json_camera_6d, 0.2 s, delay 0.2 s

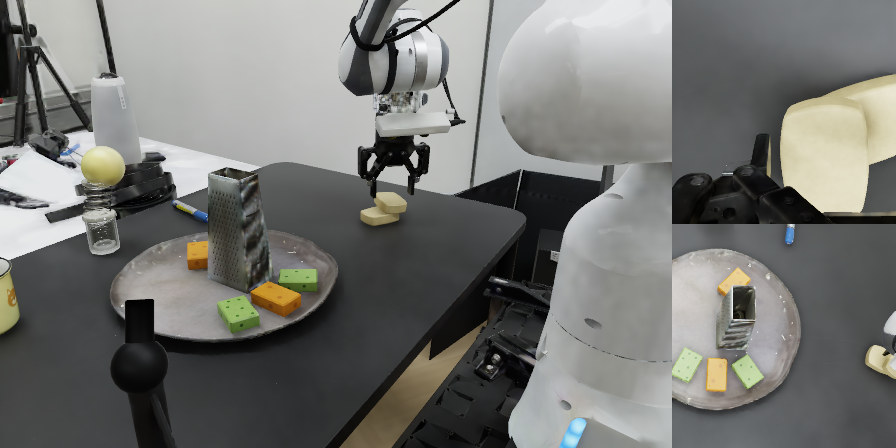R 114 -61 1074, 1 92 39, -98 9 -20, 76. Camera 427, 1 -92 -40
{"arm": {"position": [0.114, -0.061, 1.074], "rotation": [0.216, 0.382, -0.899, -0.976, 0.091, -0.196], "gripper": 0.076}}

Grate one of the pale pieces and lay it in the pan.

{"arm": {"position": [0.114, -0.060, 1.082], "rotation": [0.215, 0.389, -0.896, -0.977, 0.074, -0.202], "gripper": 0.076}}
